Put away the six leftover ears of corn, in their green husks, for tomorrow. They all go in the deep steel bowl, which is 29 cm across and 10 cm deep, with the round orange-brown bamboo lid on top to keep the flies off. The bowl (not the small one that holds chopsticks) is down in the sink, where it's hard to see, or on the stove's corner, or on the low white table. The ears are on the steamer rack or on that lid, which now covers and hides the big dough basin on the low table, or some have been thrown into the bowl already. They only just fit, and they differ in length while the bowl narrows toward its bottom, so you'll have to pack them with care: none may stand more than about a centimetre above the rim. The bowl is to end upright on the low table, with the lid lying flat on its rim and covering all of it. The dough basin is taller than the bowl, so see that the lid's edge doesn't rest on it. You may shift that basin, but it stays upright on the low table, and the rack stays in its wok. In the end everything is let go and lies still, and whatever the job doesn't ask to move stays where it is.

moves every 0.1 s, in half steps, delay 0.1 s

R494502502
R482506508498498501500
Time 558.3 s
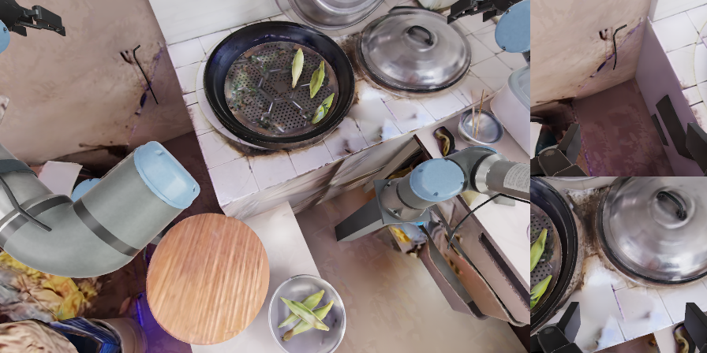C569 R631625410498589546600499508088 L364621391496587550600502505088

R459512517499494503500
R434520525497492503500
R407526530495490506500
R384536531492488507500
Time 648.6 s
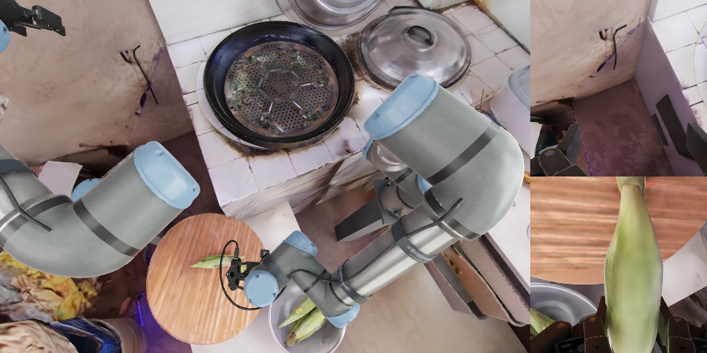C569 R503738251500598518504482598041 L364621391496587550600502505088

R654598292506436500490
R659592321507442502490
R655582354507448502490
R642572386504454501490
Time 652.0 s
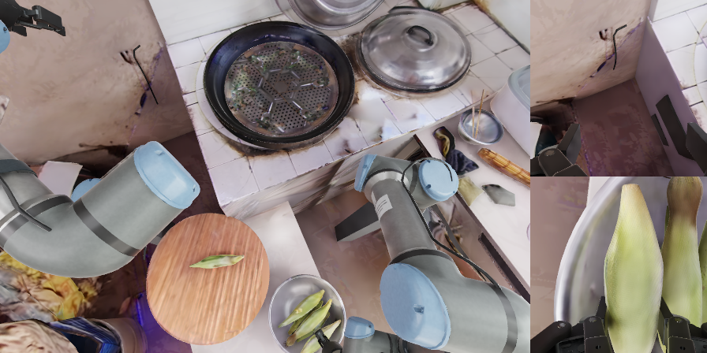C569 R553784199487597520446476580041 L364621391496587550600502505088

R499500498500500500508
hold
R503488497
R505476494
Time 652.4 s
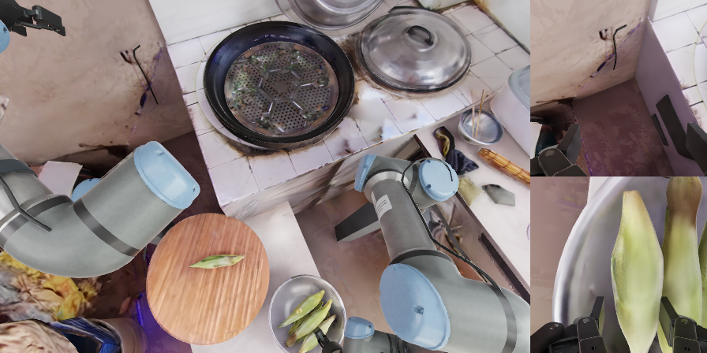C569 R553784199487597520446476580049 L364621391496587550600502505088

R506466492
R503474495
R502474499500500500525
R500472500500500500525
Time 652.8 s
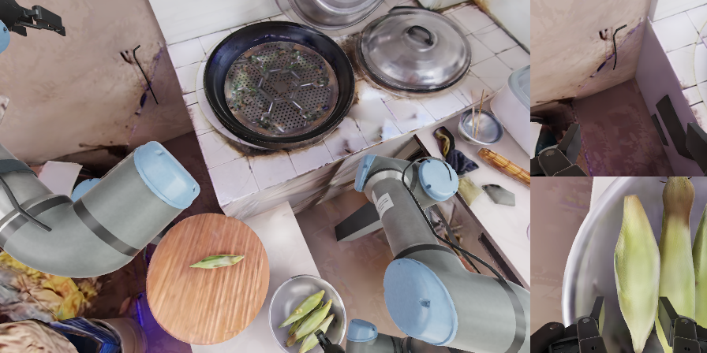C569 R553780198487597520446476580050 L364621391496587550600502505088

R500474500500500500523
R500486500500500500511
hold
hold
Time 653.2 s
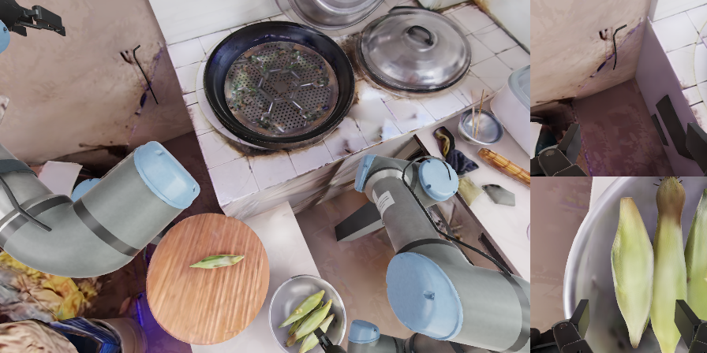C569 R553776198487597520446476580074 L364621391496587550600502505088

hold
R486496502
R448488508497506497500
R391476520496514493500
R334460538491522490500
R288446567489526491500
R259434600487530492500
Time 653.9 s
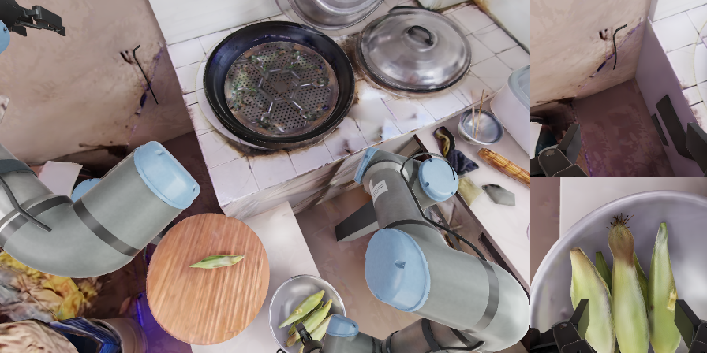C569 R533772203493598518452481586074 L364621391496587550600502505088

R243426636485532492500
R334450597490522495500
R338446618489520497500
R336440644487522498500
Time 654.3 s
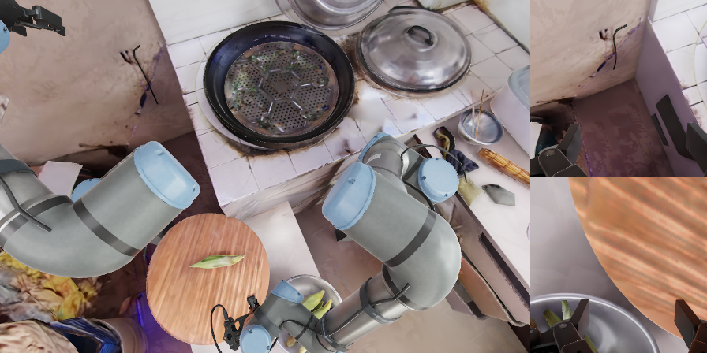C569 R495761223499599511467490594074 L364621391496587550600502505088

R351444633487520500500
R379448633489518499500
R392450635492516501500
R374440666490518501500
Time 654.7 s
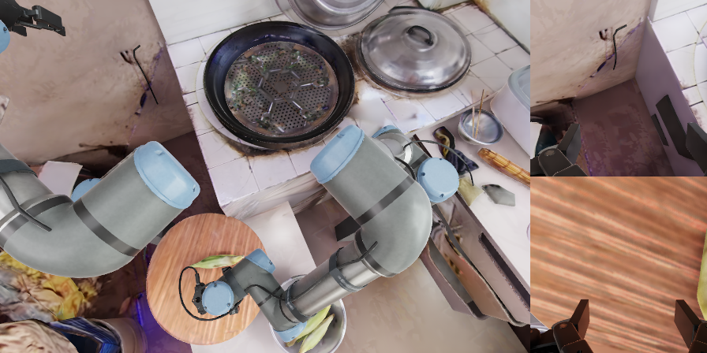C569 R470751247501600504478496598074 L364621391496587550600502505088

R427462607492512502500
R467482548496504501500
R491494511
R497496497
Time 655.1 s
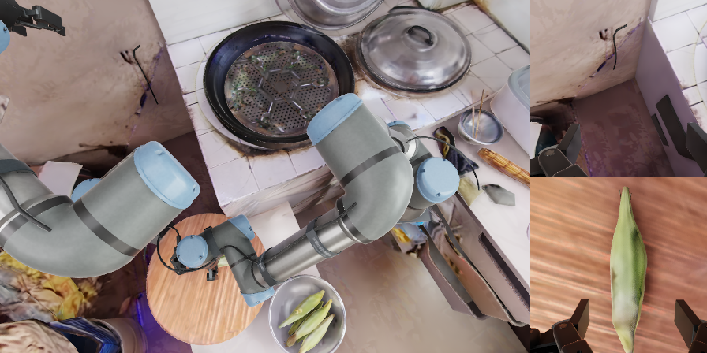C569 R457745265501600500485500599074 L364621391496587550600502505088

R500500500
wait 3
R497524499
R495572497
R497596497
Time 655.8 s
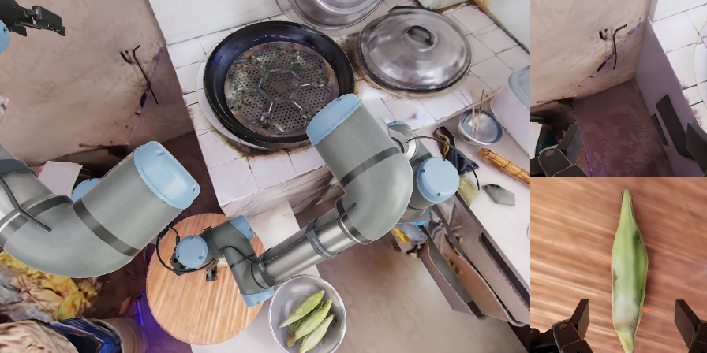C569 R457747264500600500485500599074 L364621391496587550600502505088

R497568499
R499524498
hold
R502504499
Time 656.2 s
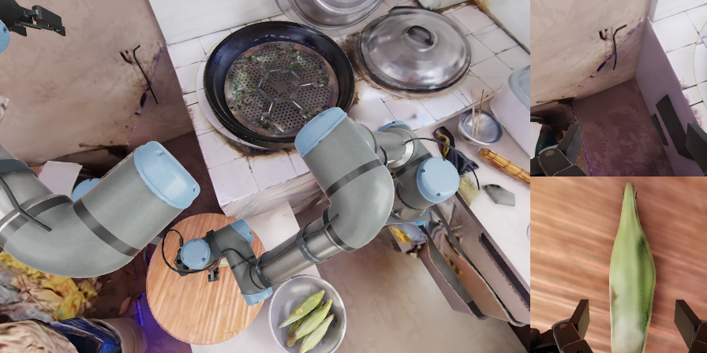C569 R456757264500600500485500599074 L364621391496587550600502505088

R502504499
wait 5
R498508501
R498516501
R498518501
R498516501500502500500
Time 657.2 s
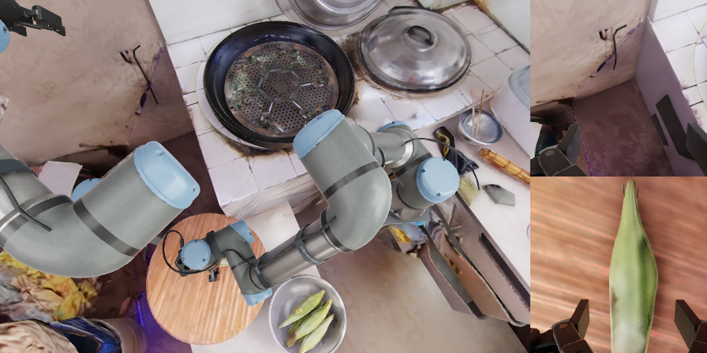C569 R456759264501600500485500599074 L364621391496587550600502505088

R498512501
R498512501
R499510503
R499510503
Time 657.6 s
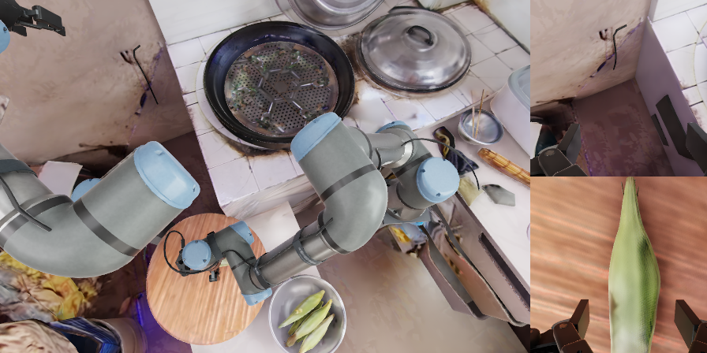C569 R456761264501600500485500599074 L364621391496587550600502505088

R498510501
R498510501
R500510500
R500510500
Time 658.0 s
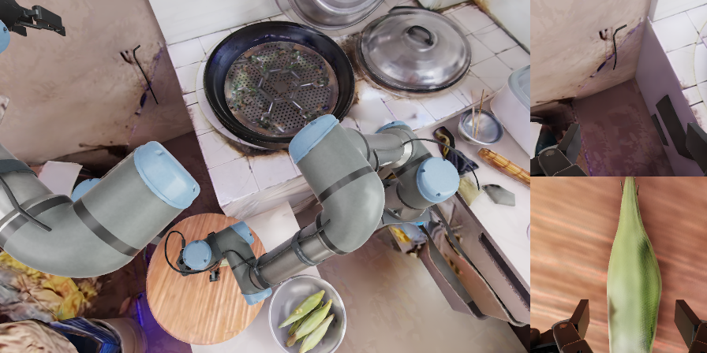C569 R456763264501600500485500599074 L364621391496587550600502505088

R500510500
R501512502
R498506501
R498502501501500502460
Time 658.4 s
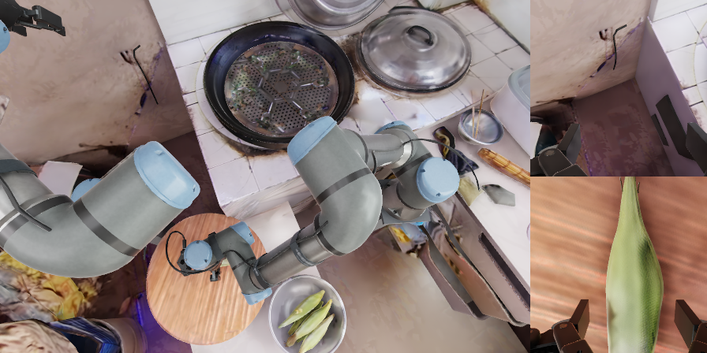C569 R456765264501600500485500599074 L364621391496587550600502505088

R498500501501500502460
R500500500500500500460
R500498500500500500460
R502498499500500500460
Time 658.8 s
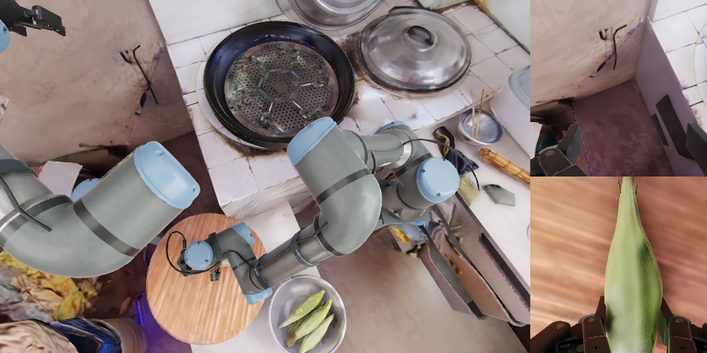C569 R456765264500600500485500599043 L364621391496587550600502505088

R501498502500500500460
R500486500500500500460
R500474500
R497468499
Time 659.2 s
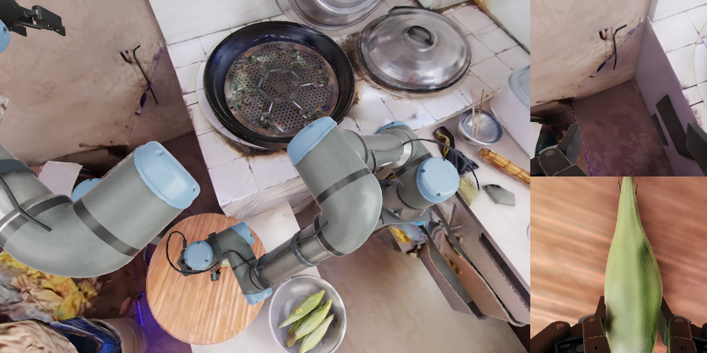C569 R456765264500600500485500599043 L364621391496587550600502505088

R500478500
R500490500
hold
hold
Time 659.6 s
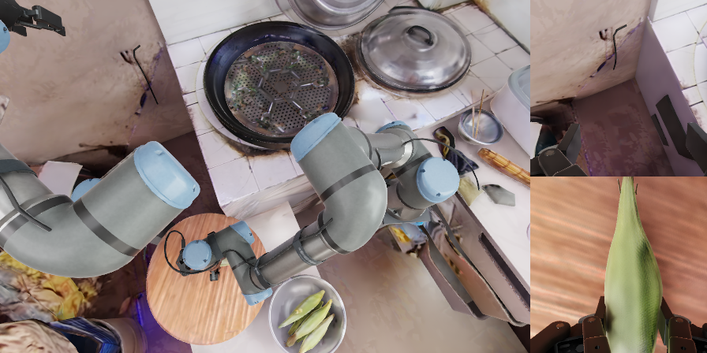C569 R456761264500600500485500599043 L364621391496587550600502505088

hold
R514494485498498501490
R555488449496490499490
R614478403491478499490
R673470372487468498490
R718462366484462497490
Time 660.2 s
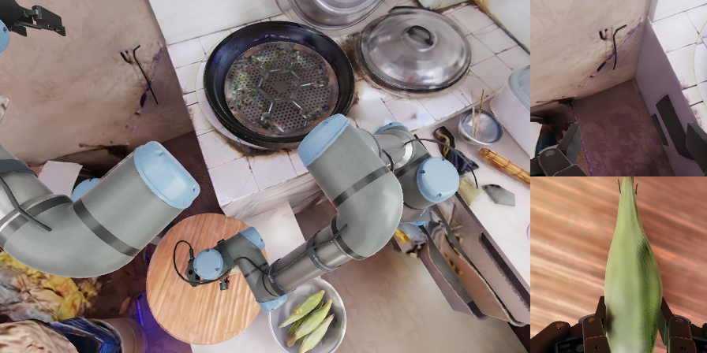C569 R469759254501600497477503597043 L364621391496587550600502505088

R743460381484458495490
R748458409486458494490
R729464440487462493490
R685470469490470495490
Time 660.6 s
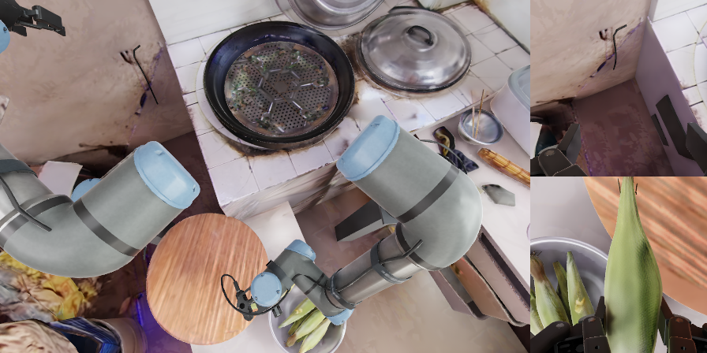C569 R512752234506599489454513588043 L364621391496587550600502505088

R619482485492480496490
R553490496497490499490
R514498498
hold
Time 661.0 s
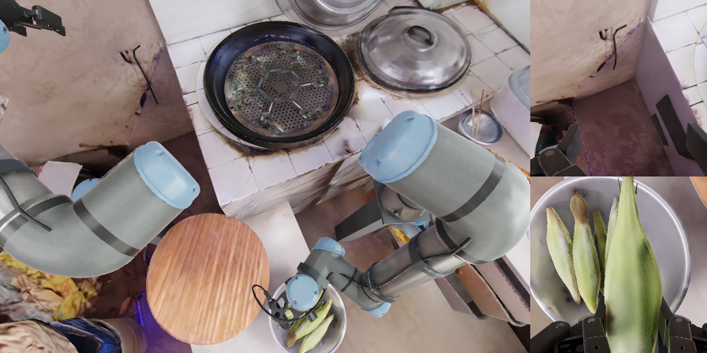C569 R532749231510599486444517581043 L364621391496587550600502505088

hold
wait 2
R497518497
R494560494
R494616494
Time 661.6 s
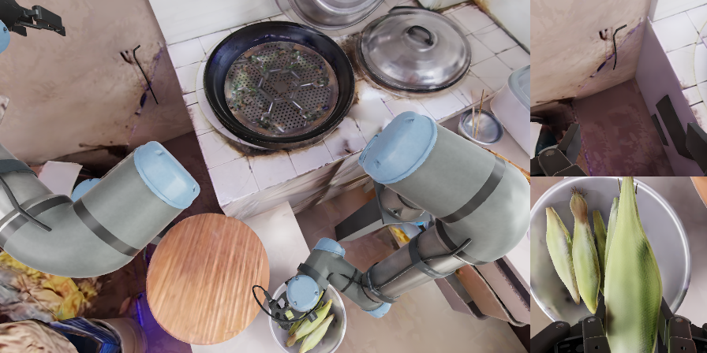C569 R531751231510599486444517581043 L364621391496587550600502505088

R499650498
R504650505
R507610508
R504556507
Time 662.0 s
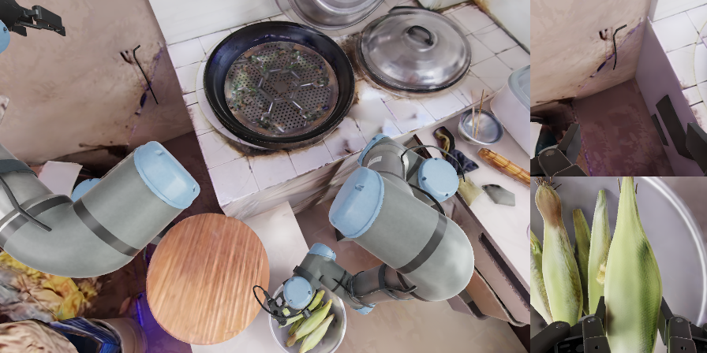C569 R531774231510599486444517581043 L364621391496587550600502505088

R501516504
hold
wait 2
R501506502
R500512500
